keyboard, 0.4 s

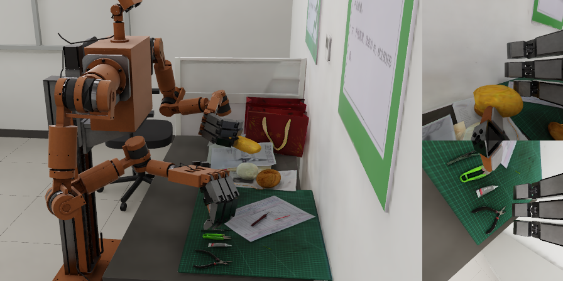R 11 761 1405, 0 100 -1, -4 1 100, 54, tips -134 -49 134, -154 -111 132, -132 -141 130, -108 -166 117. L 97 695 1927, 93 38 -1, 21 -54 -81, 38, tips -131 60 129, -145 116 123, -106 130 125, -83 155 114. Camera 866, 0 34 94, 100 0 0

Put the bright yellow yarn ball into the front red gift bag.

R> x1 L> d22 r8 w3 k1 q4 j2 x1 index 0 -1 -1
